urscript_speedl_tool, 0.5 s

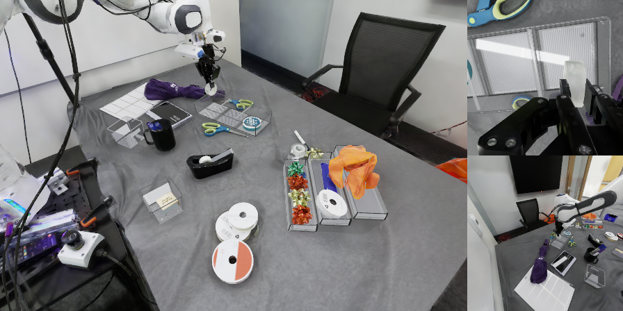R -128 498 994, 5 100 -5, -71 7 70, 19. Camera 632, -4 68 73, 100 6 0

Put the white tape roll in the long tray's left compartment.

speedl(in_tool([-0.002, 0.006, 0.069, 0.00, 0.00, 0.00]), a=5)
rq_move(255)
